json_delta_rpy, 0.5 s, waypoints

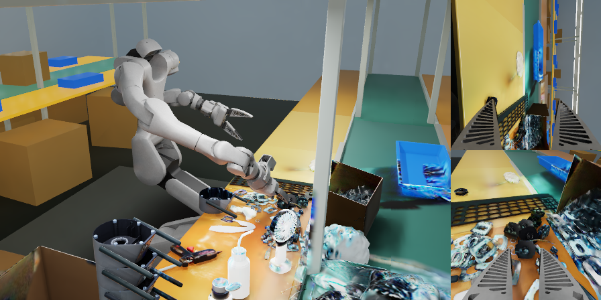R 638 -172 58, 26 68 -69, 95 -30 7, 57. L 362 263 192, 93 1 -38, 38 -1 93, 119. Camera 955 -1670 813, -32 88 -34, 94 34 0

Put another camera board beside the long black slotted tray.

{"right": {"position": {"x": 9.9, "y": 30.2, "z": -32.2}, "rotation": {"roll": -4.3, "pitch": 1.7, "yaw": -0.7}, "grip": 0.49}}
